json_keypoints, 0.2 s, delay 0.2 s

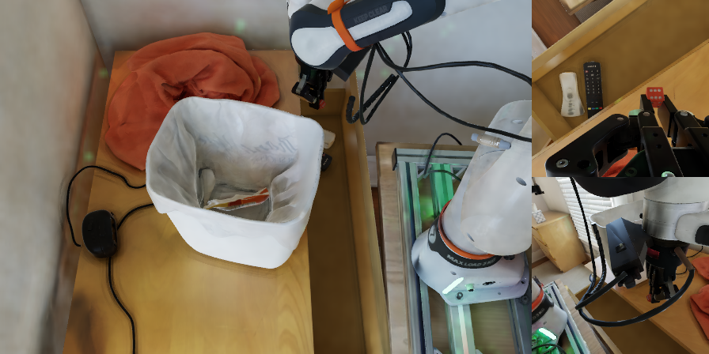R 280 -259 162, -10 8 -99, 50 87 2, 14. Camera 332 433 1022, 4 -51 -86, -100 -7 0
{"arm": {"points": [292.1, -269.4, 280.8, 271.2, -274.0, 161.6, 288.0, -244.9, 162.2]}}

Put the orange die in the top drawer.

{"arm": {"points": [252.8, -283.2, 223.4, 240.8, -278.3, 103.6, 249.5, -260.3, 105.2]}}
